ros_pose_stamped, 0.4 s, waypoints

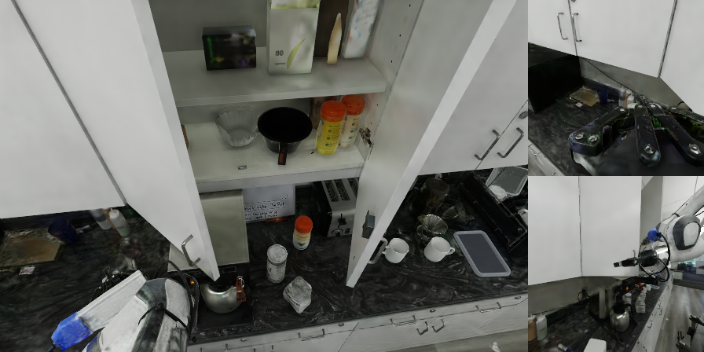R 417 315 548, 67 71 -21, 73 -68 2, 0. Camera 153 -60 1166, 70 6 -72, 9 -100 0
pose: {position: {x: 0.4166, y: 0.3151, z: 0.5481}, orientation: {x: -0.712, y: -0.316, z: -0.577, w: 0.245}}
gripper: {position: 0.0000}

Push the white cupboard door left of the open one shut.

pose: {position: {x: 0.3931, y: 0.2748, z: 0.7305}, orientation: {x: -0.722, y: -0.245, z: -0.613, w: 0.208}}
gripper: {position: 0.0005}
